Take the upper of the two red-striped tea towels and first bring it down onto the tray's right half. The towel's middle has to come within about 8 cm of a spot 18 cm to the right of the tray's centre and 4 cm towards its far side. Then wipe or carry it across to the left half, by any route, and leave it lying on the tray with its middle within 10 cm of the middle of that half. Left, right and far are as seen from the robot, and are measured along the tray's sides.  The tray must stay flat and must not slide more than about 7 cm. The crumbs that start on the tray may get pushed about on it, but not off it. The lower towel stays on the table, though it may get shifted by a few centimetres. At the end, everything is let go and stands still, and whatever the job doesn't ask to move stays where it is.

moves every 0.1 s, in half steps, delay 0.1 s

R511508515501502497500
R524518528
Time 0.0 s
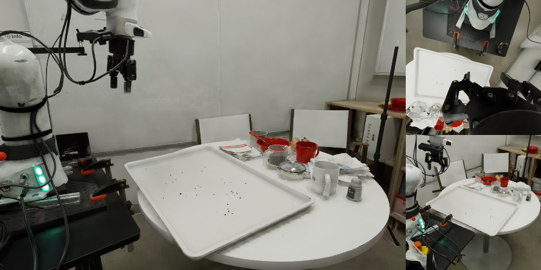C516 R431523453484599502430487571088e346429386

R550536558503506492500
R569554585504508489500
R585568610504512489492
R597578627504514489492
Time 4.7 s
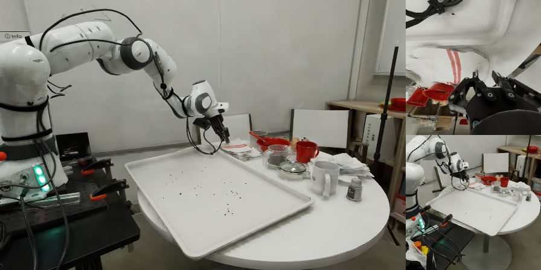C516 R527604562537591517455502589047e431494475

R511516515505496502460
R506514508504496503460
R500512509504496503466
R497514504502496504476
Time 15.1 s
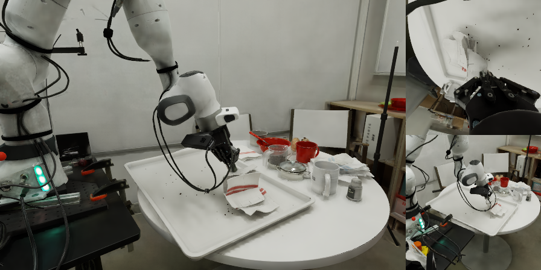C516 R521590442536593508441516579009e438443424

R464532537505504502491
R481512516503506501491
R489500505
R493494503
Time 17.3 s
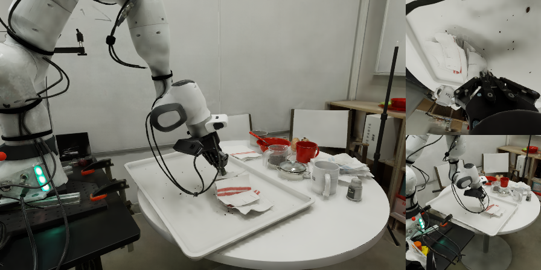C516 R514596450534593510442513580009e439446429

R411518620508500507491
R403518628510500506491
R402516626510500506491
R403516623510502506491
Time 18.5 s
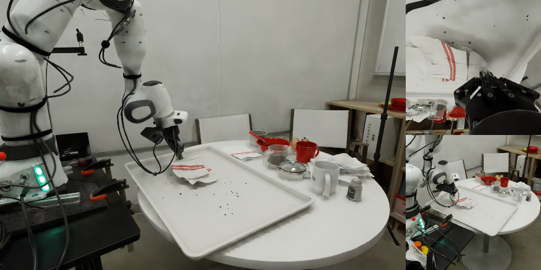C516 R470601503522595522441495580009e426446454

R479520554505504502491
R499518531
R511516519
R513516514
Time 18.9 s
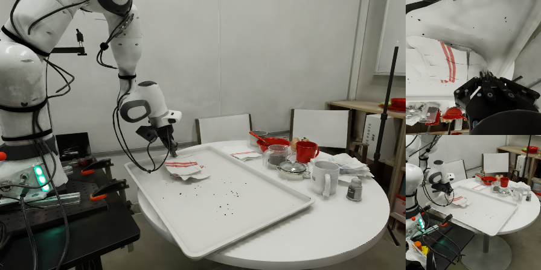C516 R465601510521595523441493581009e423447458

R512516512
R510514511
R508512507
R504506505
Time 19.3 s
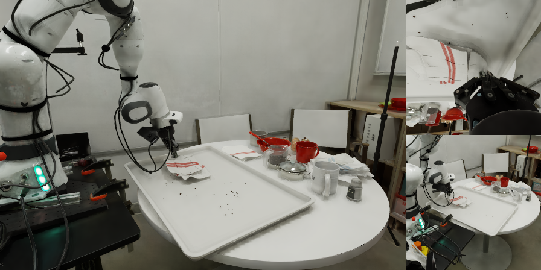C516 R466603511521595524442493581009e424449459

hold
hold
R496496502
R496496500
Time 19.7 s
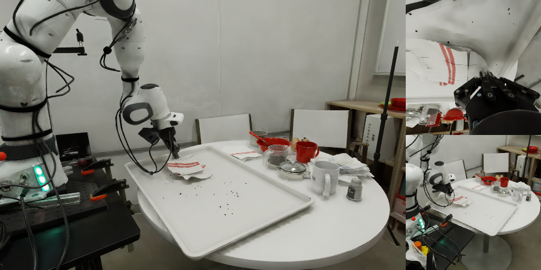C516 R467604511521595524443492582009e425450459

R497496499
R497496499
R498496496
R498496496
R498496496
R498496496
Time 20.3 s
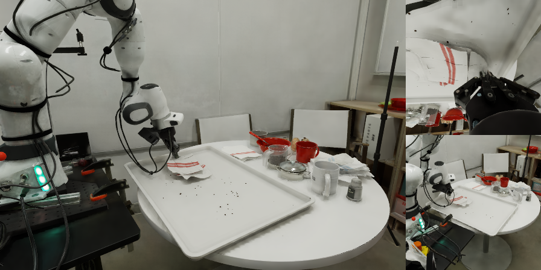C516 R466604512521595524442492581009e425450459

R498498496
R498496496
R498498496500498500527
R498498496500498500527
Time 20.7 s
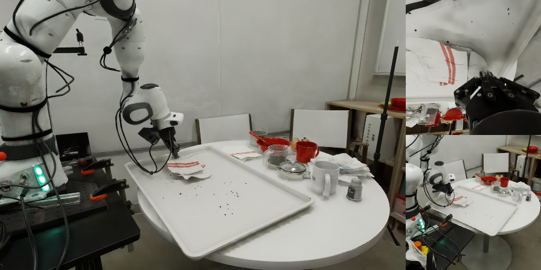C516 R466604512521595524442492581009e425450459

R498498496500500500526
R499498498500500500516
R497496499500500500507
hold
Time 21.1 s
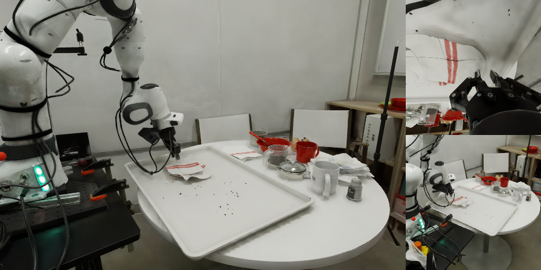C516 R466604511521595524442492581036e426450459

hold
hold
hold
hold
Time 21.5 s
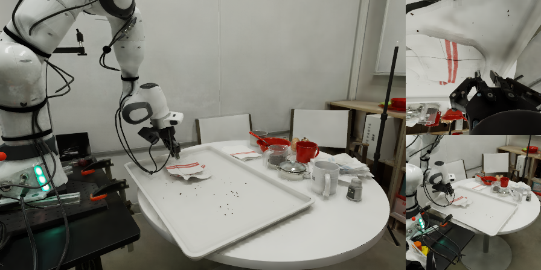C516 R466603511521595524442492581036e425449458

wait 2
R496482497
R492462493
R485432487
R480406481
R473382475499502503507
R468364471498502505507
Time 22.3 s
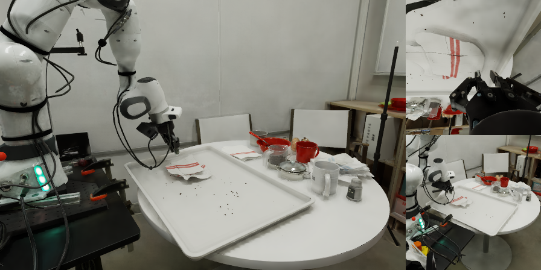C516 R466595510523594525441493580037e420443455

R468372471498502505508
R469386472
R473424480500502504500
R479460483498504505500
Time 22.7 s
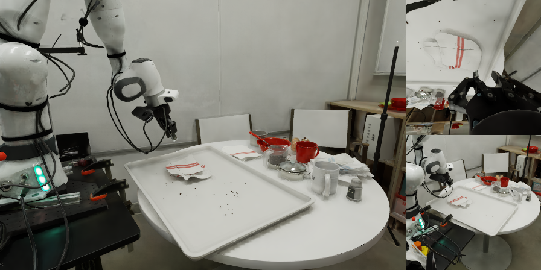C516 R463578507523594525440493580046e406430448

R486486489498504505500
R492500493498504505500
R496504497498504505500
R499504498500502504500
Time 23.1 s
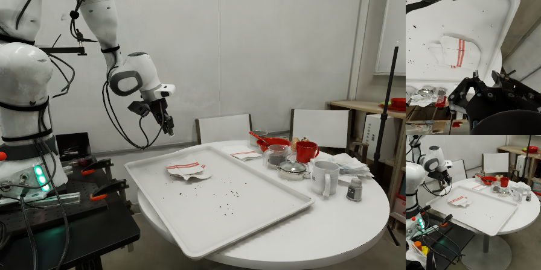C516 R461574506523594524441494580046e401427445

hold
R502500504
R501498506
R503498507
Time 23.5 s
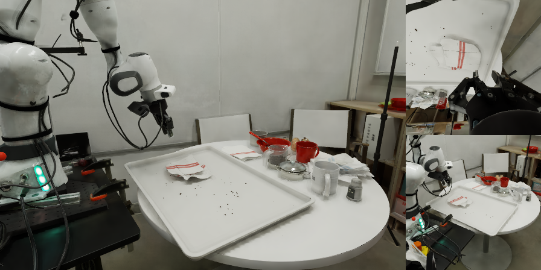C516 R461575505522595524442493581046e401427445

R503498507
R503498505
hold
hold
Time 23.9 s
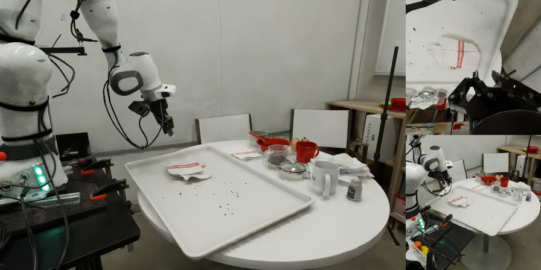C516 R461574506521595524442492581046e401427445

hold
hold
hold
hold
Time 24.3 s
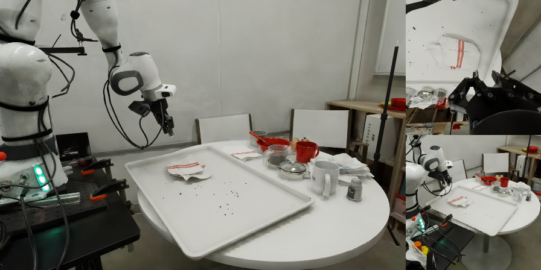C516 R461574506521595524441492581046e401427445

hold
hold
hold
hold
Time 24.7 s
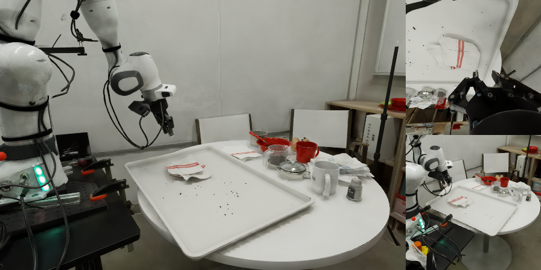C516 R461574506521595524441492581046e401427445

hold
hold
hold
hold
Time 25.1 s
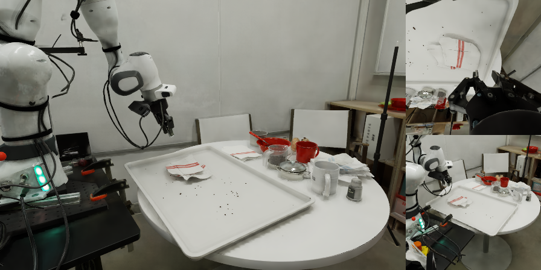C516 R461574506521595524441492581046e401427445

done
